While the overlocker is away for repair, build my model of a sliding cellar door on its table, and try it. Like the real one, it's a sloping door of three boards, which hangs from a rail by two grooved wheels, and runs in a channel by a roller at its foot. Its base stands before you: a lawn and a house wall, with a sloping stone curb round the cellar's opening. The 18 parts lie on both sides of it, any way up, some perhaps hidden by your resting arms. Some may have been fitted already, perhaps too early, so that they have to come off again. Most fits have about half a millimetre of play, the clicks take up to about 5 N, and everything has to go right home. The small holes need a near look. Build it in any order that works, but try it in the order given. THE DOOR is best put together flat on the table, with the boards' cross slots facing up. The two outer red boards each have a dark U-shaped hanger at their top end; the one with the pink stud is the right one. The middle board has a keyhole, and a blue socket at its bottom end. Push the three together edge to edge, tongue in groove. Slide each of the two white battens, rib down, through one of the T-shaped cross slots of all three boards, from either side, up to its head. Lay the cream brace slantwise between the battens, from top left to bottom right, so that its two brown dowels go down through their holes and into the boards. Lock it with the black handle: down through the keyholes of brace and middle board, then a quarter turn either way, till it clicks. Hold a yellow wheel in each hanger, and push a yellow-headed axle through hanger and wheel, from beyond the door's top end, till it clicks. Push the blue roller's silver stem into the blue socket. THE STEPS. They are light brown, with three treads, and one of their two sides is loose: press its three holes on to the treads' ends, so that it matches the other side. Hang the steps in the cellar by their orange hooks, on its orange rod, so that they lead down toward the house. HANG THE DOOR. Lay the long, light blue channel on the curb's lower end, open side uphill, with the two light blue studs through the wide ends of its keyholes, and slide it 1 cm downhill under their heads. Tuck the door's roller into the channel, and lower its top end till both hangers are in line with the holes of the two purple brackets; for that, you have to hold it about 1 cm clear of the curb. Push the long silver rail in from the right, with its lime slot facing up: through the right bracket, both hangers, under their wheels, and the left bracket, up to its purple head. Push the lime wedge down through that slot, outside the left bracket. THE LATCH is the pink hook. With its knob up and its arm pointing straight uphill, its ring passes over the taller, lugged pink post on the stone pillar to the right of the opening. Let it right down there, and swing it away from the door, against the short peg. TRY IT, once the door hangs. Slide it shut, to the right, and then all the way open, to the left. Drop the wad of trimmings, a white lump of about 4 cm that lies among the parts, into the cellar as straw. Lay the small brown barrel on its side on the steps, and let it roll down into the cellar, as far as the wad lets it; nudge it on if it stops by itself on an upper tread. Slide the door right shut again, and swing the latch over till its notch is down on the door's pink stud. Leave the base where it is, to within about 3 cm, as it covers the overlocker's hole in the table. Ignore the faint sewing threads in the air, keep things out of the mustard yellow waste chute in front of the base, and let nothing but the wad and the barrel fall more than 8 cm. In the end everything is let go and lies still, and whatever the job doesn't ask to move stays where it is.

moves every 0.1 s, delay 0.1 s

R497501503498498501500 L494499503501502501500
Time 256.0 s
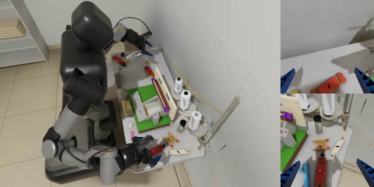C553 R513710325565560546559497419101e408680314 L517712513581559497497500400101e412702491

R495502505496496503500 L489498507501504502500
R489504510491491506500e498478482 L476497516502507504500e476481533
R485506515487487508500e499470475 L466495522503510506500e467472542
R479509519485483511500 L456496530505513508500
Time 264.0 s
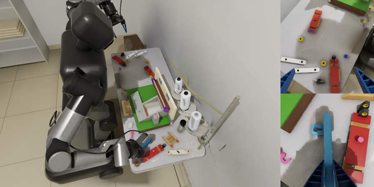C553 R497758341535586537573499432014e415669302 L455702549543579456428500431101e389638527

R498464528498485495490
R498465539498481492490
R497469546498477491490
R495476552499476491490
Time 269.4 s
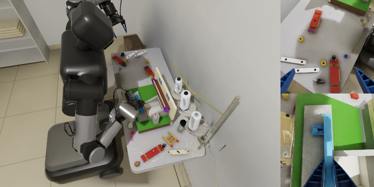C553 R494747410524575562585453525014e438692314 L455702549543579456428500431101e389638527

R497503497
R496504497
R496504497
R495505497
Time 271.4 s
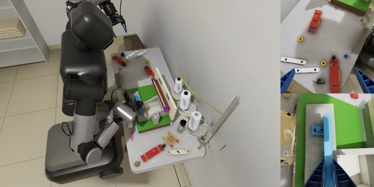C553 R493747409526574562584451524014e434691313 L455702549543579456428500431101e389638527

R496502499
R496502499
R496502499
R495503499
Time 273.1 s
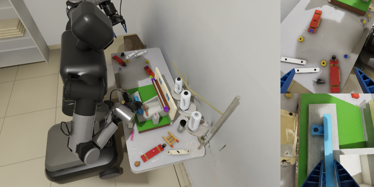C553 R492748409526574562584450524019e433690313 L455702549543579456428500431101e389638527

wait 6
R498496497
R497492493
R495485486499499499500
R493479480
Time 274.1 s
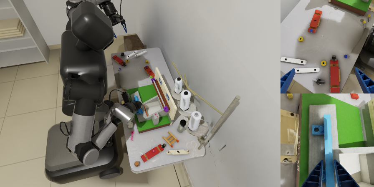C553 R490745406526574562583450525019e432687310 L455702549543579456428500431101e389638527

R497482479496494495500
R501488480492489491500
R507496483488484488505
R512502486486480486505
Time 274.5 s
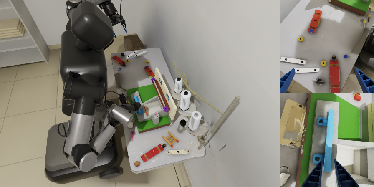C553 R490740398526578558572445542021e436680303 L455702549543579456428500431101e389638527

R515504488485478485500
R515506488485478485500
R516506489485477486500
R515507488485477487500
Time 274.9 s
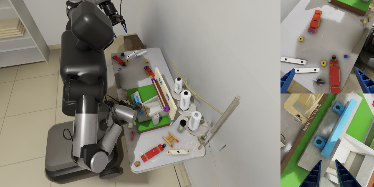C553 R496742393525584549540445574024e448675300 L455702549543579456428500431101e389638527

R516506488485477487500e526491499
R515506487485476488500
R515505488486476490500
R516506487485476490500
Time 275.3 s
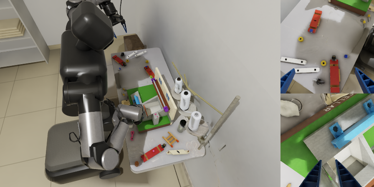C553 R501745388524589539501459591024e460671300 L455702549543579456428500431101e389638527

R517506488485475490500
R516506489485475491500
R517505488486475492500
R516505488486475493500
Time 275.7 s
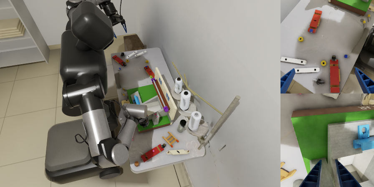C553 R507748383523593529460482590024e469667302 L455702549543579456428500431101e389638527

R517505487486475493500e516496507
R516505488486475494500e515497507
R515506488486475495500
R515505489486474496500
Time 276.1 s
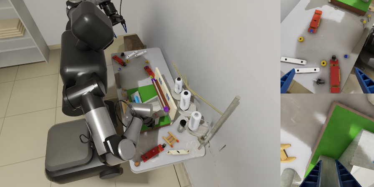C553 R513751377523596517428504569024e476665304 L455702549543579456428500431101e389638527

R516505489486474497500
R517505489487474498500
R516505489487474498500
R516505489487474499500
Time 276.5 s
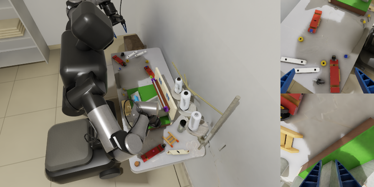C553 R519753372521598506407518532024e483663309 L455702549543579456428500431101e389638527

R515506490487474500500
R517505488487474500500
R515505489487473502500
R516505489487474502500
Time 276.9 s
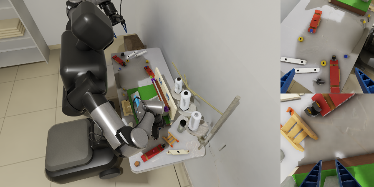C553 R524756367519598495402518488024e489662313 L455702549543579456428500431101e389638527

R516505489488474503500
R515505488488473504500
R515504489488476504500
R513504491489479504500
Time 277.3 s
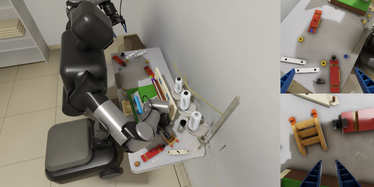C553 R530758362517597485415507448024e494661319 L455702549543579456428500431101e389638527

R510503494493486503500e513489513
R507502496496491502500e512486510
R506499497497495500500
R503499499
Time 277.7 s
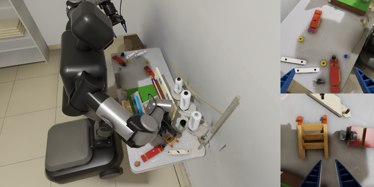C553 R533760361516597480424499435024e498659323 L455702549543579456428500431101e389638527

R501499500
hold
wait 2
R502504499
R503508498
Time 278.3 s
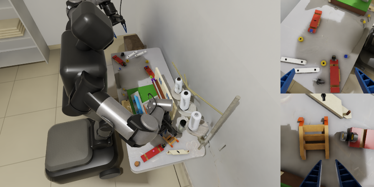C553 R533760361517596480424500435024e498658324 L455702549543579456428500431101e389638527

R502509499
R500509499e504496504
R500508500e505494505
R502505500
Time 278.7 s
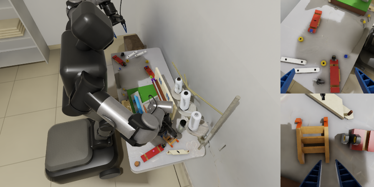C553 R534763360516597480424499435024e499659325 L455702549543579456428500431101e389638527

R502505501
R501505500
R500505499
R500505499e503495503
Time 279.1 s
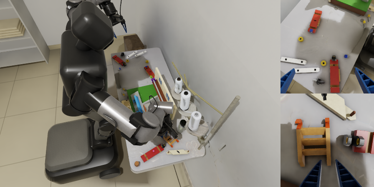C553 R534765360517596480424500436024e500658327 L455702549543579456428500431101e389638527

R500505500e504494504
R502503500
R501503501
R500504500
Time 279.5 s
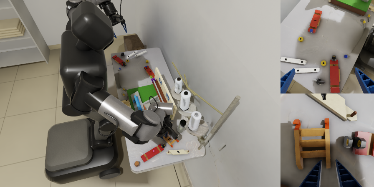C553 R535767359517596480424499435024e500658328 L455702549543579456428500431101e389638527

R500504500
R499504500
R500504500e504495504
R500505500e504494504
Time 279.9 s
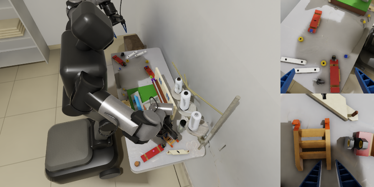C553 R534768359516597480424499436024e501658328 L455702549543579456428500431101e389638527

R502503500
R501503501
R500502500
R499501500501500500476
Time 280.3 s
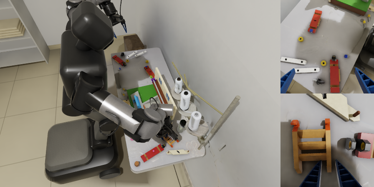C553 R535769359517596480424500435024e502657330 L455702549543579456428500431101e389638527

R499501501501500500476
R499501500500500500490e502497502
R499501501500500500493
R499501501500499500493
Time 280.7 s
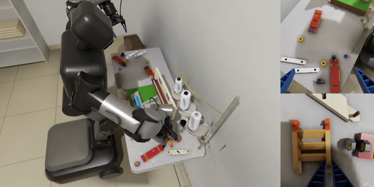C553 R535769359517596480424500436007e502657330 L455702549543579456428500431101e389638527

R499501501501500500493
hold
hold
hold
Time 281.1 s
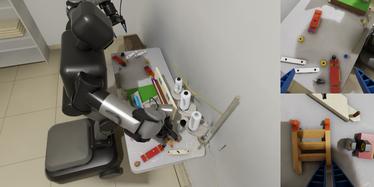C553 R535769359517597480423500436008e502656329 L455702549543579456428500431101e389638527

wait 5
R499495501 L502503495498499502460
R499490501 L504506491496497503460
R497479501501502500493 L509512480494495506460
R494470502502503499493 L512517472492493509462e506487502
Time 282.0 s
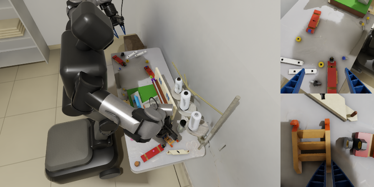C553 R534765359516597480423500437008e501653327 L457704545541579454432493427055e391637528

R482467506506509499493 L514519463490492511475e510483503
R470467508510514500493 L512523458488490515490
R458470509513518501493 L514520455489491514500
R452473510515522502493 L517516454491492512500
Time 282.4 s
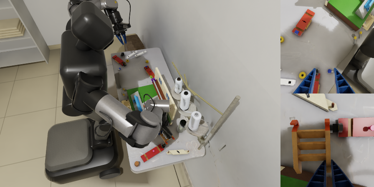C553 R523752362514599490411508454007e497645317 L464713529534578447447469421030e395632529

R448476511515522504493 L517513452491493511500
R449475512514523504493 L516511451491494511500
R456477521514523505493 L516507451492494511500
R463480530514522507493 L517504450493495510500
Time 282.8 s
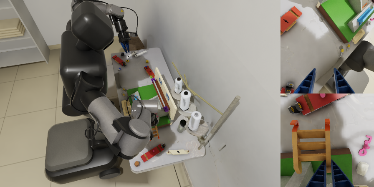C553 R502742368508599508401508490007e489639307 L471717508527576440464451421030e401632530

R473483542513523508493 L516502449494496509500e508517503
R481485550513522508493 L516500448494496508500
R484485556513521509493e510522510 L514497447494496507500
R484486557513522511493e511527513 L513495447494496507500
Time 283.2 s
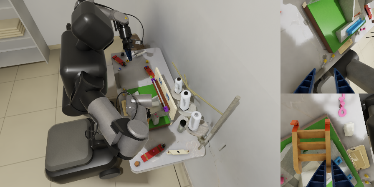C553 R494735387502597525404495526007e490642308 L477718488522574436479440423030e405637531

R483487558513522513493 L510494447495497507500
R483487557512521513493 L508493447495498506500
R486486557511520514493 L506497453496499504500
R485486557511520515493 L505502460497499503500
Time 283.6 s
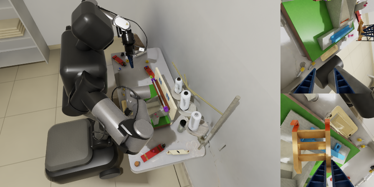C553 R487730411494591542421470553007e494653316 L480717467518572432489433426030e411644532

R488486557511520515493e506537527 L504505472
R487487557510519516493e502540529 L503506482e506518498
R496490556510519518493 L502503491e502512498
R504492555510518519493 L500500496
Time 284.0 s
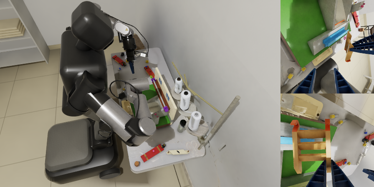C553 R483724434488581557450445567007e496666327 L482719459517571431491432427030e414649531

R514496548508517518493
R518498544507514517493
R515500531504510512493
R510500520503506508493e497512514
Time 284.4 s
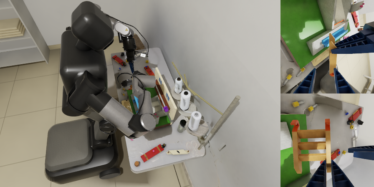C553 R490724451484572567479431569007e497674337 L482719459517571431491432427030e414650531

R503498510502503504493e497508506
R501500503
hold
R498500501
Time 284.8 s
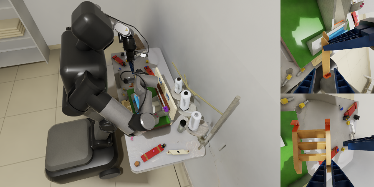C553 R491723454483571569483429568007e496676339 L482719459517571431491432428030e414650531

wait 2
L501505494
L502509489501500501500
L502506491
L503505493
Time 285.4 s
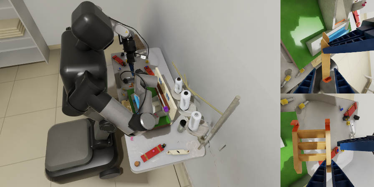C553 R491723454483570569483429568008e496676339 L482721456516571432491432427030e415653531

L502506493
L502506494
L502505495
L502504495
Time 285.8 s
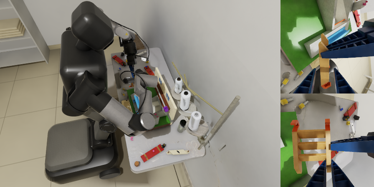C553 R491723454483570569483429568008e496676339 L482724454516571432491432427030e417655530

L502504496
L502504497
L502504497
L502503497
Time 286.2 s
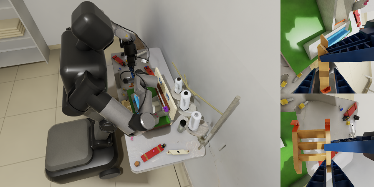C553 R491723454483570569483429568008e496676339 L483725452516571432491432427030e418657530

L502502499500500500470
L501501500500500500470
L501500500500500500485
L501499499500500500486
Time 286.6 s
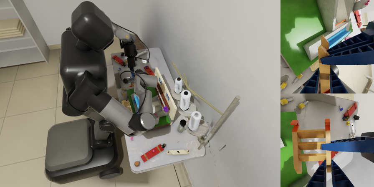C553 R491723454483570569483429568008e496676339 L483726452516572432491433427015e418658530

L501499499499500500486
hold
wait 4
R500500500500500500514
R500500500500500500512
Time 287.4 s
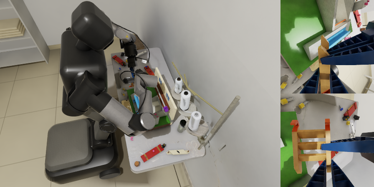C553 R491723454483570569483429568010e496676339 L483726452516571431491432427015e418658530

R500500500500500500508
hold
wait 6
R501496496 L500501500502503498490
R502492492 L500501499503505495490
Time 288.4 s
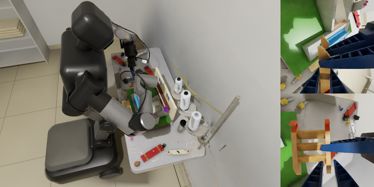C553 R490723454483570569483429568018e496675338 L483726452516572432489433427015e419658529

R505485484500501500500 L501500496505511490490
R507479478500502501500 L501500494506517487490
R507482477500508505500 L501499492507521485490
R505487479500513509500 L502499492508522483490
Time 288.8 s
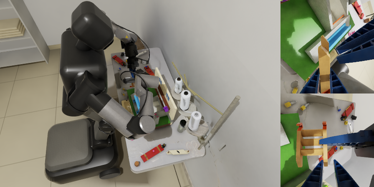C553 R493715446484569570490428569018e495672331 L484726450515575435460445427015e422659529

R502495482500517514500 L502499492508523483490
R501500486501521518500 L501500492508523484490
R500503487502523519500e476514481 L502500491508524484490
R499504487502523520500e474515481 L502499491508525484490
